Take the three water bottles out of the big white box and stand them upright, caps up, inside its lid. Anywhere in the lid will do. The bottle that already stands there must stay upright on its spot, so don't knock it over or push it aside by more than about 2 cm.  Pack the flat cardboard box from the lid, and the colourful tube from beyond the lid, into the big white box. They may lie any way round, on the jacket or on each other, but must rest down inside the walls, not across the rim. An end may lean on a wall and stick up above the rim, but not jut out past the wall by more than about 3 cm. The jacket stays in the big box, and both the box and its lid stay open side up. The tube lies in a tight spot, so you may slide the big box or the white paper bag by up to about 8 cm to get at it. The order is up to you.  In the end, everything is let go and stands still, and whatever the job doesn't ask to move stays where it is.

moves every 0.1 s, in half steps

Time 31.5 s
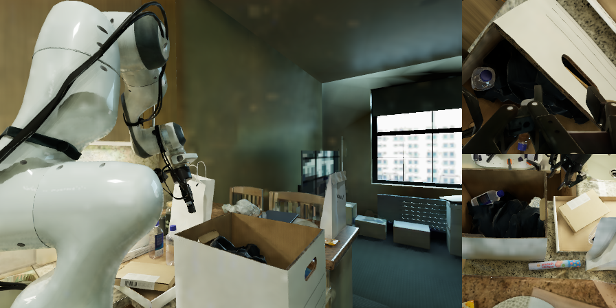C500 R464553461532592476493528596051e441442368

R541484439491516520500
R542486440491516520495
R544490436491518520495
R548492432490520522500
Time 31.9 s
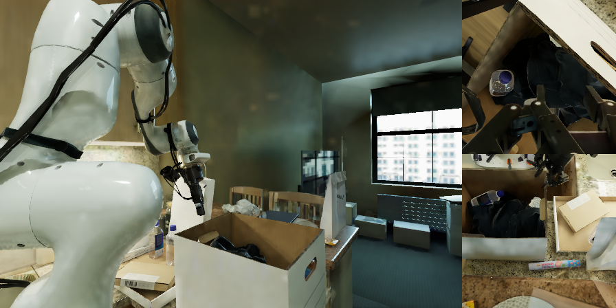C500 R475553451523592468503532595045e445440364

R538492445494516519500
R541494444495518520500
R542498442495520522500
R547502435495522522500
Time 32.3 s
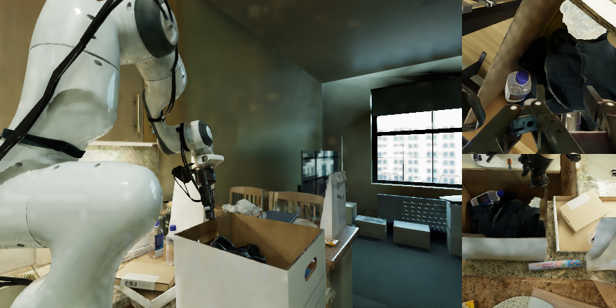C500 R483554442513592463512536593045e448440363

R537500447495518520500
R539504447495518520500
R537508447495518520500
R542514442496522523500
